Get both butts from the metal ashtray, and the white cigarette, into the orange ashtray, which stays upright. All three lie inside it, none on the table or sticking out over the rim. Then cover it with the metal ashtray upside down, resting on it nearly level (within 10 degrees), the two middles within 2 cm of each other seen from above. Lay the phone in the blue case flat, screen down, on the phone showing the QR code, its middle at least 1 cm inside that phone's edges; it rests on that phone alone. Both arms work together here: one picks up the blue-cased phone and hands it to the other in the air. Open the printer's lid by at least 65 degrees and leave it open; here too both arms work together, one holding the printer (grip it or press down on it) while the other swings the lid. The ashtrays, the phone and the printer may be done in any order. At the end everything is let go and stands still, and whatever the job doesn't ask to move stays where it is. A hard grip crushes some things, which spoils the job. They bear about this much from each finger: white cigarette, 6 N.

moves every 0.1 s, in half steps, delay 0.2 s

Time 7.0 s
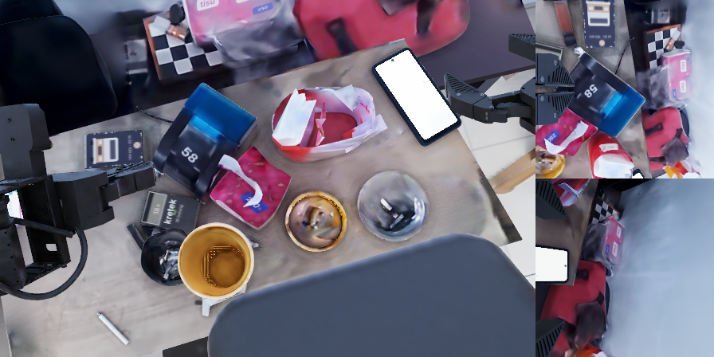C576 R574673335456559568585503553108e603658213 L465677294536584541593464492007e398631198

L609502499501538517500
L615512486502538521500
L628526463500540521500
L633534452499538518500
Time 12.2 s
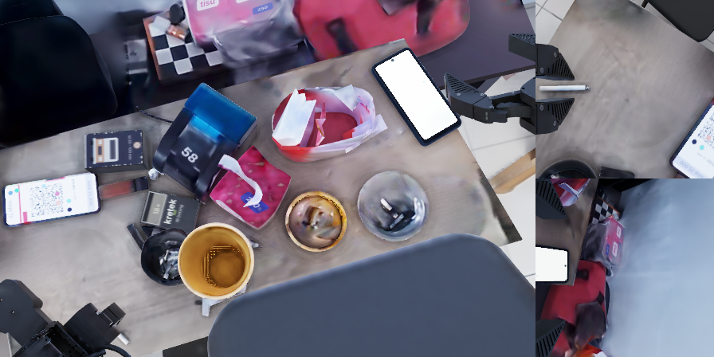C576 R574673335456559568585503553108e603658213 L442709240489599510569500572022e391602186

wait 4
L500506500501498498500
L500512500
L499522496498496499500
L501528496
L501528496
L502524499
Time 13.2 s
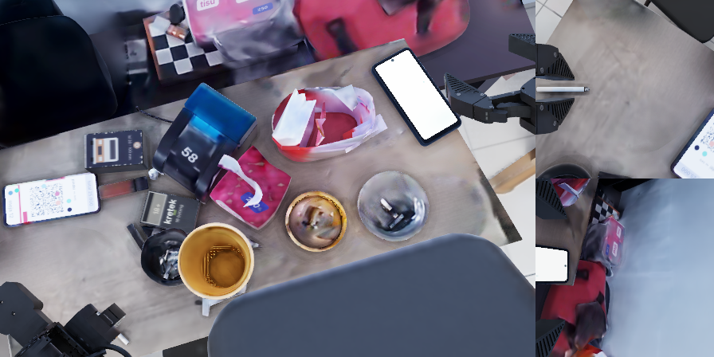C576 R574673335456559568585503553108e603658213 L442712240490599510568500573022e391604186

L502516499
L502510501
L502504501501498498486
L502500501501498498486
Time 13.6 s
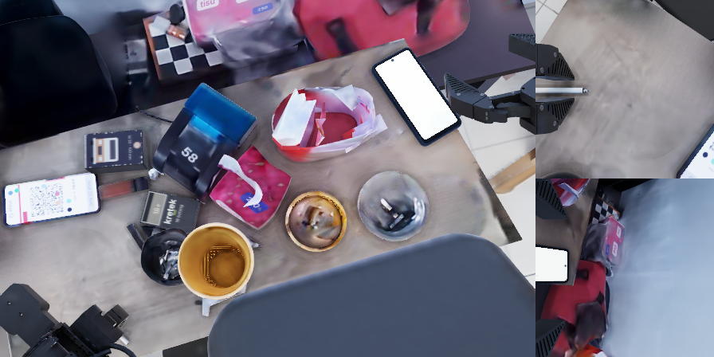C576 R574673335456559568585503553108e603658213 L442716240490599509568500574022e391607187

L501500498500500500489
hold
hold
hold
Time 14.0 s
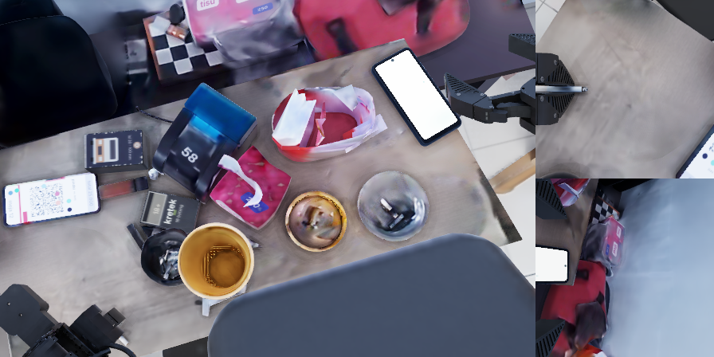C576 R574673335456559568585503553108e603658213 L442716240490599510567500574007e391607187

hold
L502488501502506499500
L503478503506512500500
L510456528516524501500
L524440547521534498500
L536434584525540499500
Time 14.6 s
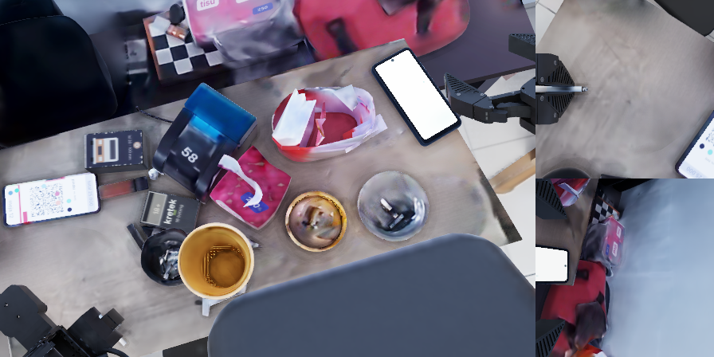C576 R574673335456559568585503553108e603658213 L442714240490599512570498571006e391604186

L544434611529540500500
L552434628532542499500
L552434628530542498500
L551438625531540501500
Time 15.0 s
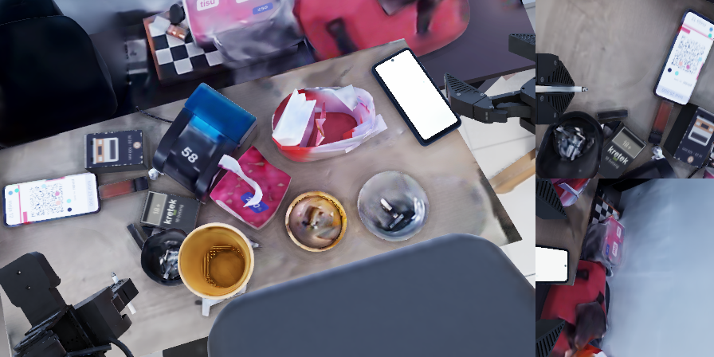C576 R574673335456559568585503553108e603658213 L451701257499595531588486545006e391600187

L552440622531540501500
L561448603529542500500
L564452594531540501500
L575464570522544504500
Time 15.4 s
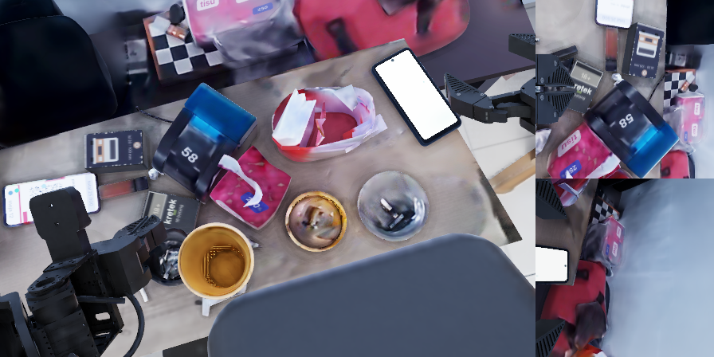C576 R574673335456559568585503553108e603658213 L464690279512587548597479513005e390608194

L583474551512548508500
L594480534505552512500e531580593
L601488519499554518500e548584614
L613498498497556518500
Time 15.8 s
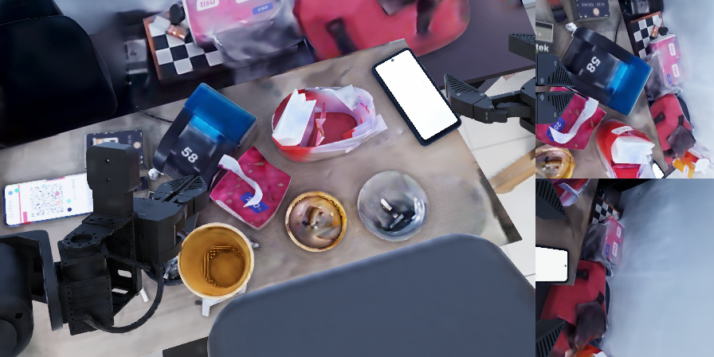C576 R574673335456559568585503553108e603658213 L481685290527582550596483477005e393618209

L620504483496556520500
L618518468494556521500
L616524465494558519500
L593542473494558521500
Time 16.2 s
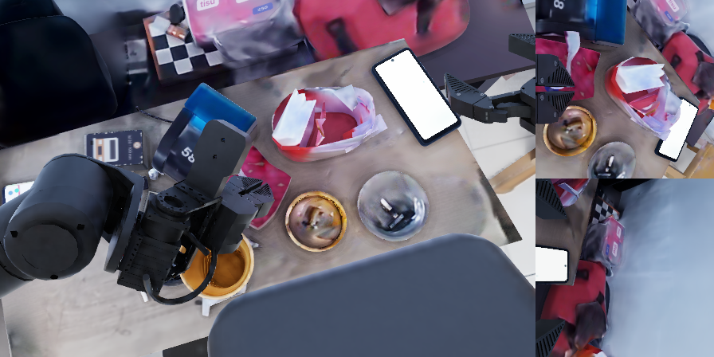C576 R574673335456559568585503553108e603658213 L504686287533588535581493441005e406632234

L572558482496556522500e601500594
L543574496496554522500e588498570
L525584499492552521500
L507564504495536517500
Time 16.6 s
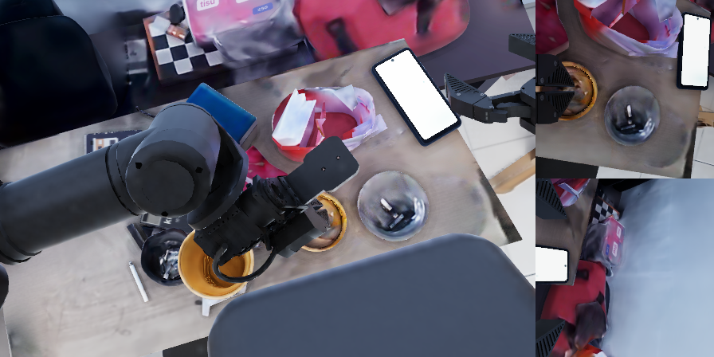C576 R574673335456559568585503553108e603658213 L522693281532593519554499416005e424634255

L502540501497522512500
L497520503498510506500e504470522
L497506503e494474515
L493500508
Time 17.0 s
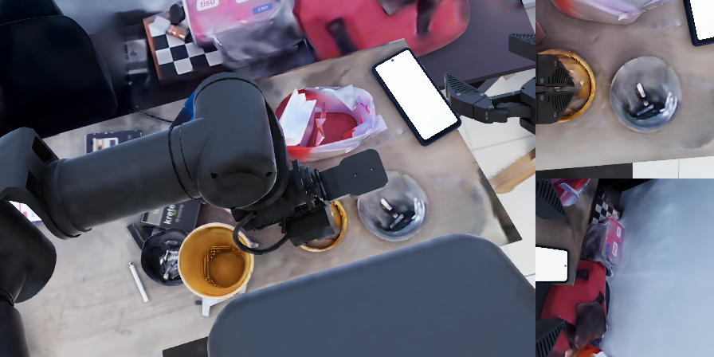C576 R574673335456559568585503553108e603658213 L526706280525596507529500404005e436634262

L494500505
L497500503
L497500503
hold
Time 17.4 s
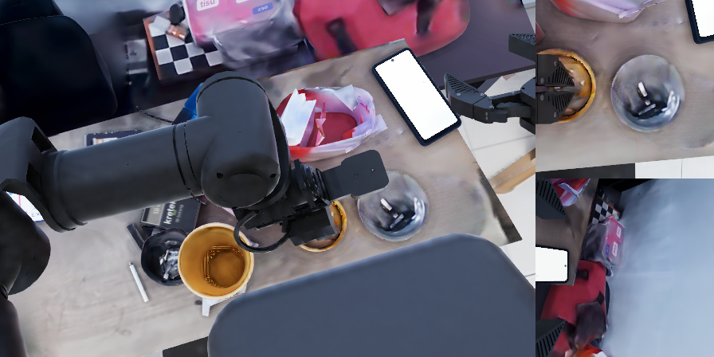C576 R574673335456559568585503553108e603658213 L526707280524597507527500404005e436631264

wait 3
L499482502501494496500
L499464502500488494500
L488436505501476490510
L474416509500466485510e432460484
L439426524501460484508e400454458
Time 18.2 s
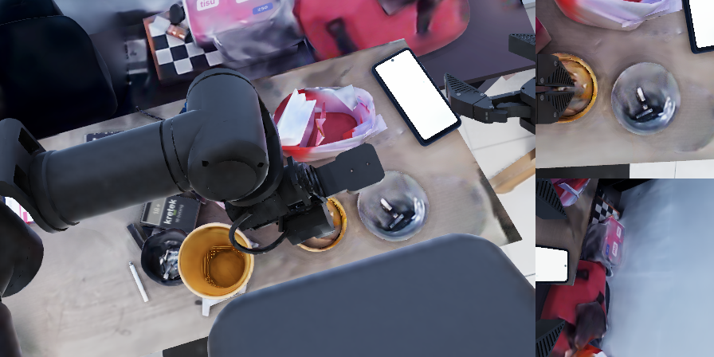C576 R574673335456559568585503553108e603658213 L525704281525596508532499405005e434631263

L406442535505458485500
L390456532501458484500
L387462531501458484500
L385468531501458484500
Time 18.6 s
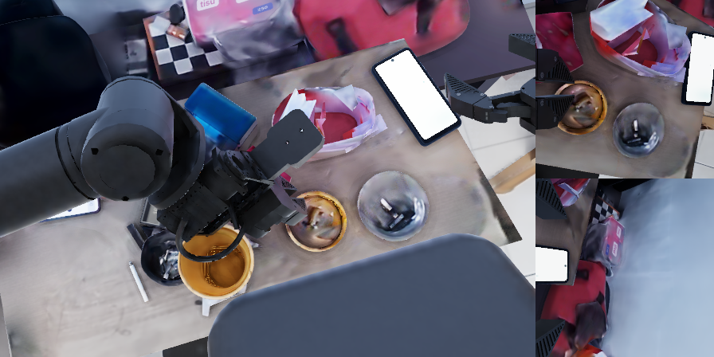C576 R574673335456559568585503553108e603658213 L510689286533593517560494420014e414624251

L389472522501458484500
L395482509501458484500
L402492494501458484500
L412508472501456490500
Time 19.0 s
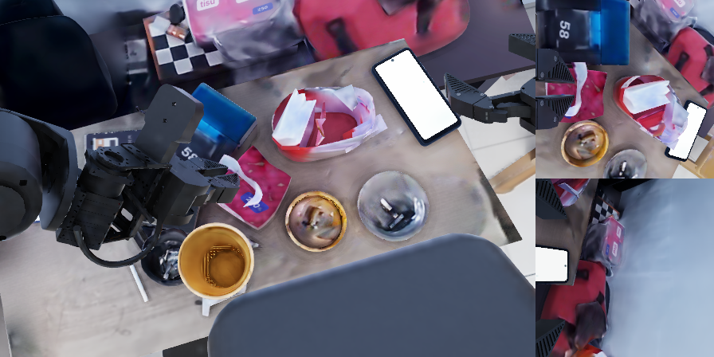C576 R574673335456559568585503553108e603658213 L487682292537588529580485442014e397618227

L418518459502454494500
L434532433501454498500
L443544417500454500500
L459556392498454499500
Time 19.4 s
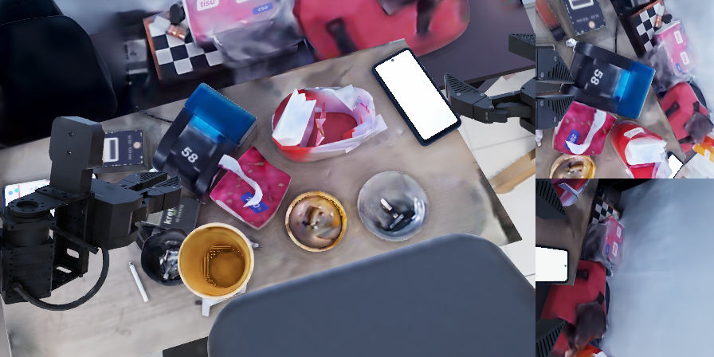C576 R574673335456559568585503553108e603658213 L467683289531585544594481471014e390608202

L462564380496452499500
L475570374494452498500
L475574378494452498500
L488574405495452496500
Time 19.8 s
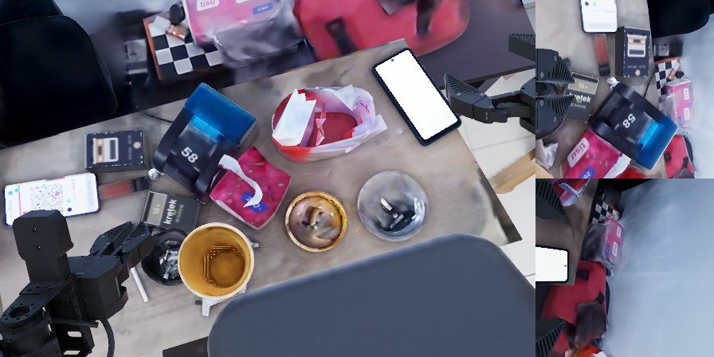C576 R574673335456559568585503553108e603658213 L457691274514583554598483501014e391597186

L496578430496454499500
L507558462499468498500
L509542478497480497500
L504518495498492499500
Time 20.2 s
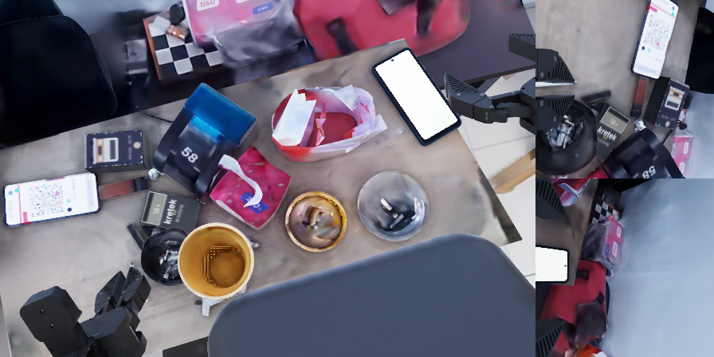C576 R574673335456559568585503553108e603658213 L452706257493583556591483537014e392608186

L506508495
L503502497
hold
hold
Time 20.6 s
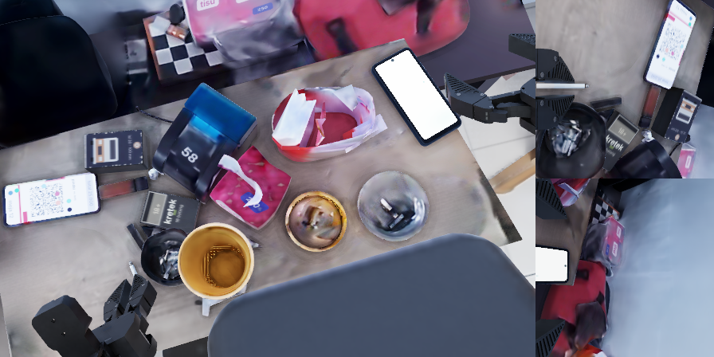C576 R574673335456559568585503553108e603658213 L452709256490583554589483542014e393615187

L502506499
L501512496
L501510496
L501510496
L501512498500498500500
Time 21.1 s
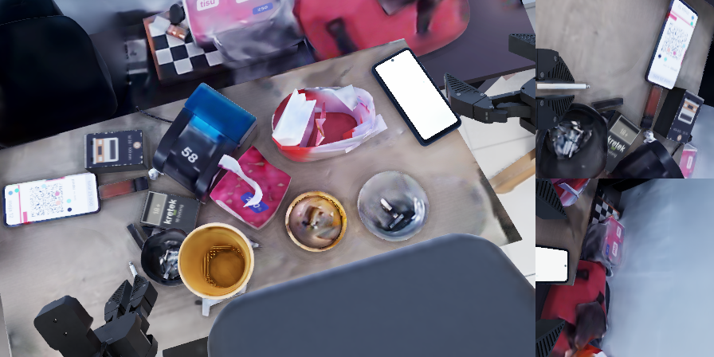C576 R574673335456559568585503553108e603658213 L453710256490583554589483542014e393616188

L501512498
L501510496
L501512496
L501510496
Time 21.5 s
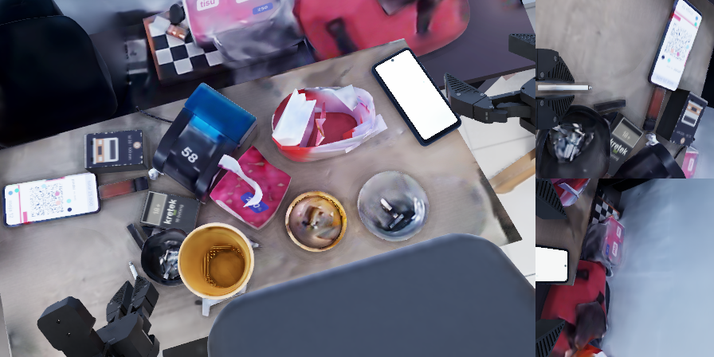C576 R574673335456559568585503553108e603658213 L453712256490583554589483543014e394617188

L502508499
L502506499
L502506499
L501506498
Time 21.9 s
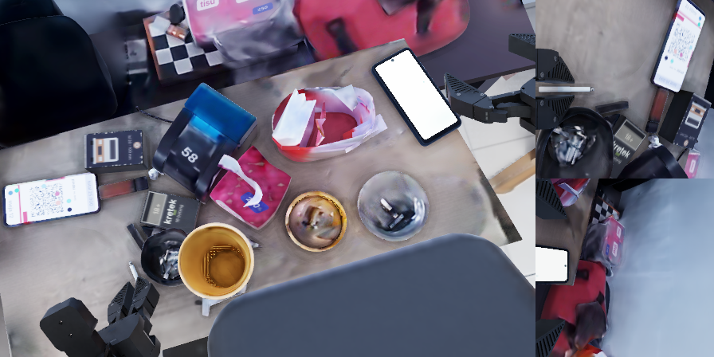C576 R574673335456559568585503553108e603658213 L453714255490583554589483543014e394619188

L501508498
L501508498
L500500500
L500500500
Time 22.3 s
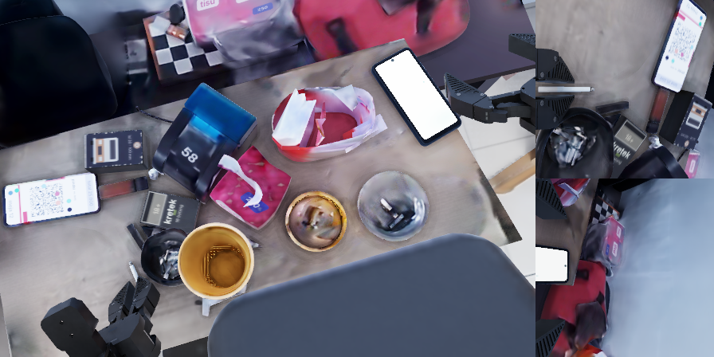C576 R574673335456559568585503553108e603658213 L453715256490583555589483543014e394619188

L500498500
hold
hold
hold
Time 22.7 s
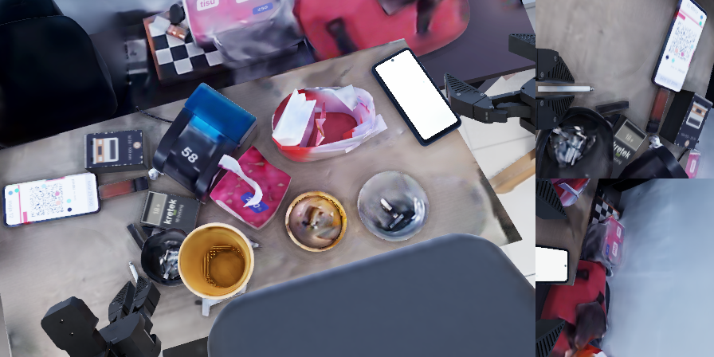C576 R574673335456559568585503553108e603658213 L453715256490583554589483543014e394619188

hold
L500500500502500501493
L500500500502500501493
L501502498500500500495
hold
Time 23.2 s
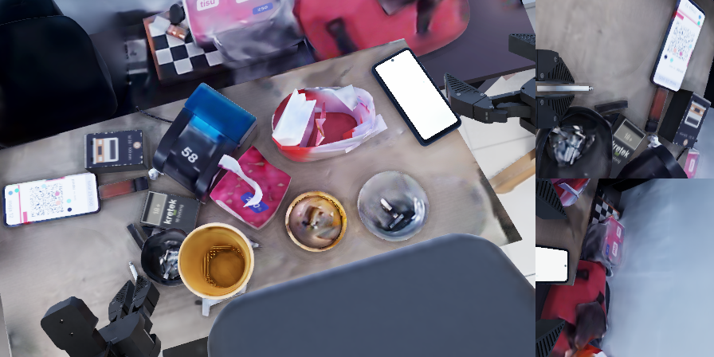C576 R574673335456559568585503553108e603658213 L453714256490583555589483543010e394619188

hold
hold
L501502498
L500504500
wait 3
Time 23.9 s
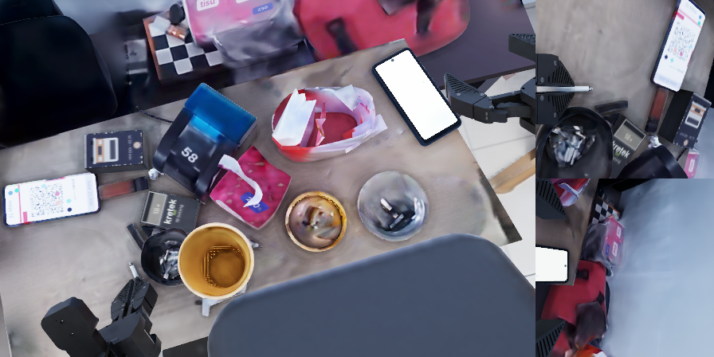C576 R574673335456559568585503553108e603658213 L453715256490583555589483543006e394619188

hold
L495490496501506502500
L492480493501514504500
L486448490504530507500
L481420492507542512500
L488410511506546516500
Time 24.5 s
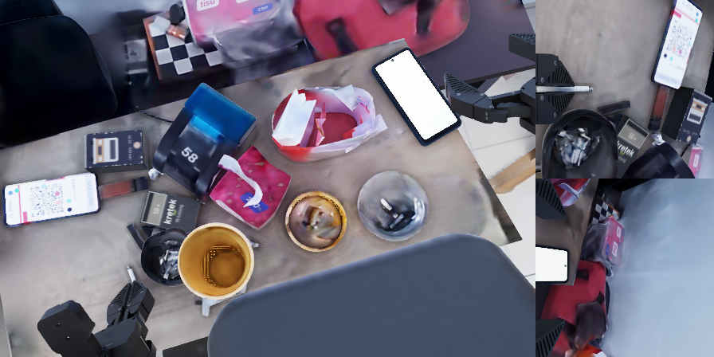C576 R574673335456559568585503553108e603658213 L452714254491583555591484538006e393616187

L506406535506548514500
L531422580511550514500
L544444611510552515500
L558456636512552516500
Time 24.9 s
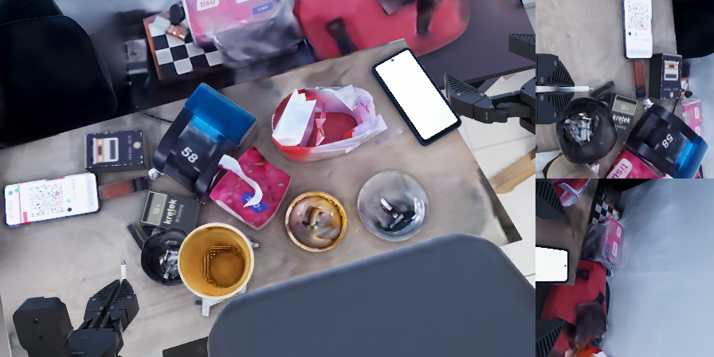C576 R574673335456559568585503553108e603658213 L452698256504582557600493502006e392592182

L562460645514552517500
L566466636514552515500
L565468626514550517500
L574472595510552515500
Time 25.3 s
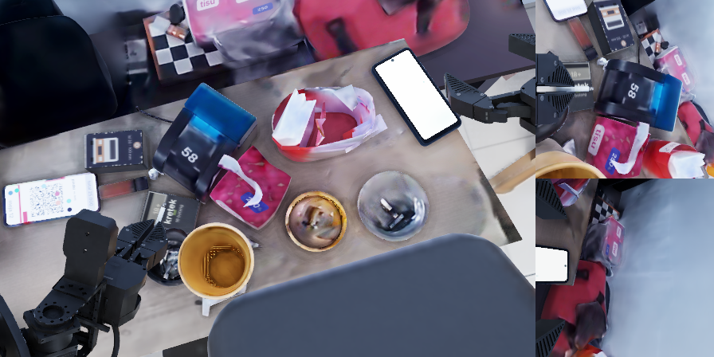C576 R574673335456559568585503553108e603658213 L464692278518581556593504464006e390604193

L580474576506554514500e534584612
L589478545500560515500e543572617
L598480522496562513500
L606482496495564515500
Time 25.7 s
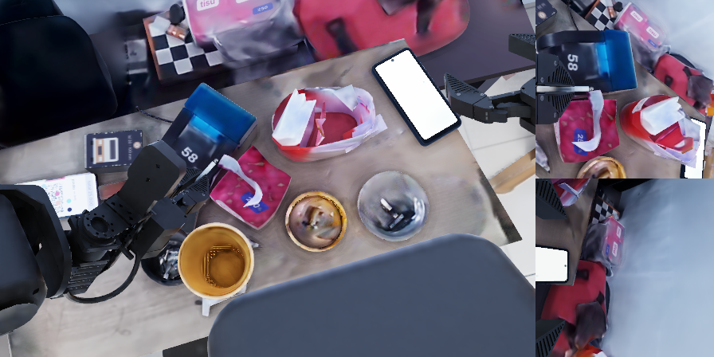C576 R574673335456559568585503553108e603658213 L481689293531582547570513430006e395621216

L612488474493566517500
L612496460491568516500
L606504458491568516500
L582526464491568516500
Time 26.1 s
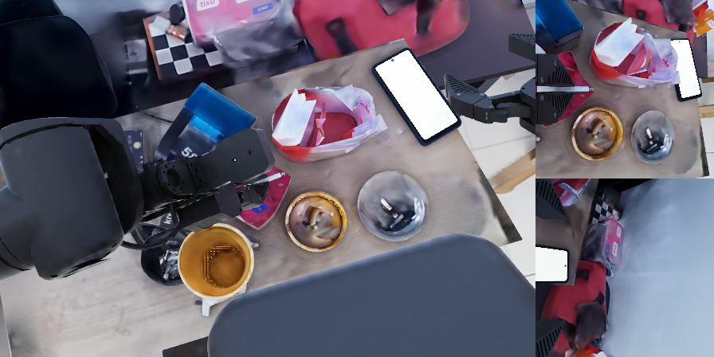C576 R574673335456559568585503553108e603658213 L504687290541588525529513405006e406625242

L562544472493568517500
L530570482492564519500
L515582490492562519500
L498568499494542515500
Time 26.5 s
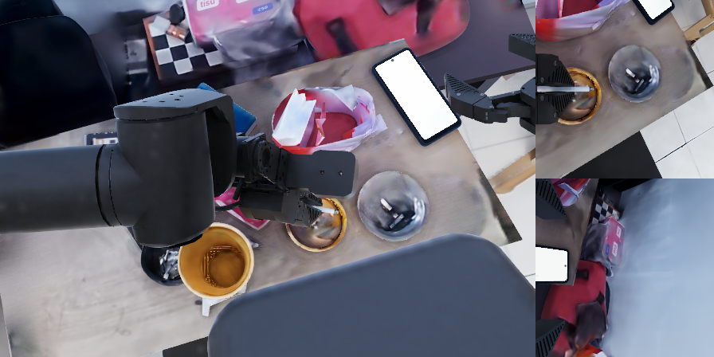C576 R574673335456559568585503553108e603658213 L521693282538593498479507402006e420615262

L497546503497526510500
L496520507499512504500
L499506504e502508499
L498498506e499508498
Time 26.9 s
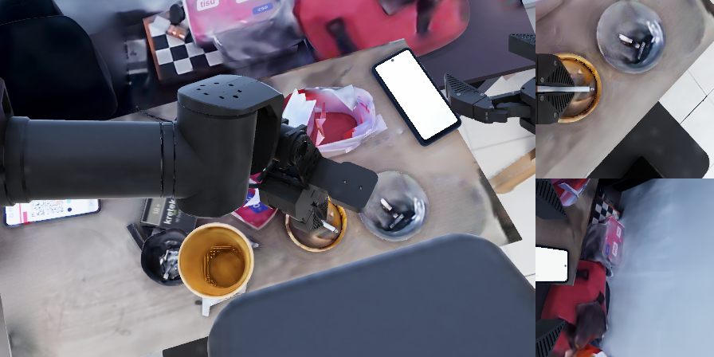C576 R574673335456559568585503553108e603658213 L523705280527595485453500412006e430611269

hold
L501496502
hold
hold
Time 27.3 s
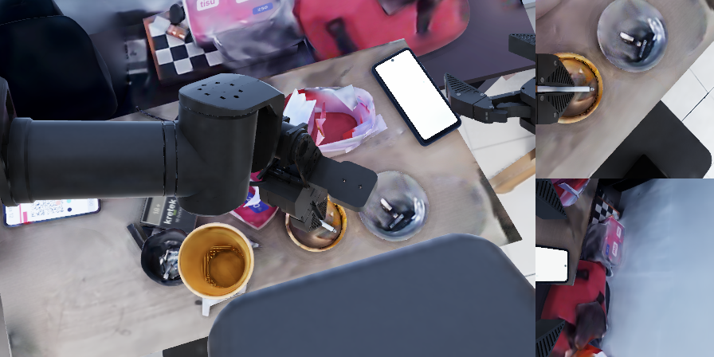C576 R574673335456559568585503553108e603658213 L523705281527595484452499412006e431612269

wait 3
L499508502
L499514502502500501500
L498526501
L498534501502502501500
L498528499
L501518498
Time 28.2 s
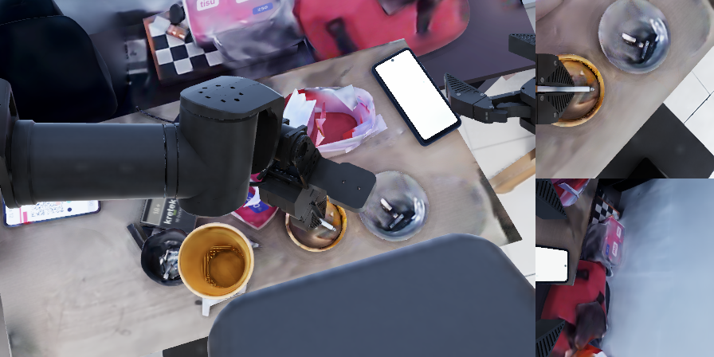C576 R574673335456559568585503553108e603658213 L522708281527595486451501413006e431613269

L502510499498500499515e500516494
L501506498498500499515e498516493
L501502498500498500512
L499500502500498500505
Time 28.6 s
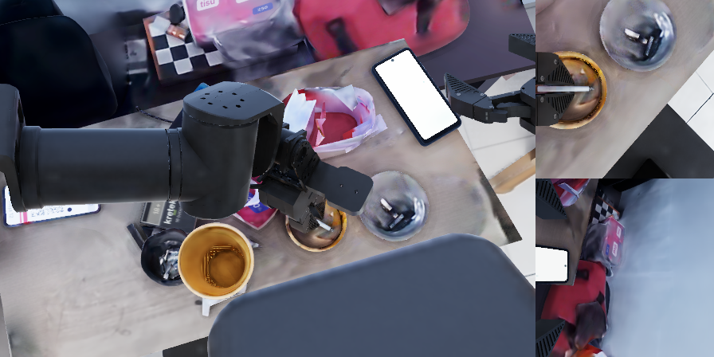C576 R574673335456559568585503553108e603658213 L522711281527595486451501413012e432616269

hold
hold
hold
hold
